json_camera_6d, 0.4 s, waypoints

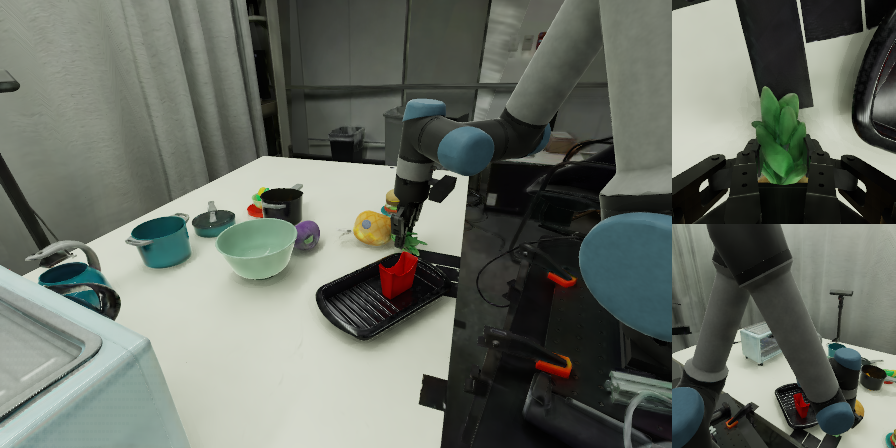R 159 31 768, -4 86 50, -57 40 -72, 32. Camera 421, -4 -89 -46
{"arm": {"position": [0.159, 0.031, 0.768], "rotation": [0.824, 0.312, -0.473, -0.566, 0.398, -0.722], "gripper": 0.032}}

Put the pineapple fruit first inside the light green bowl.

{"arm": {"position": [0.134, -0.052, 0.723], "rotation": [0.888, 0.260, -0.379, -0.459, 0.461, -0.759], "gripper": 0.000}}
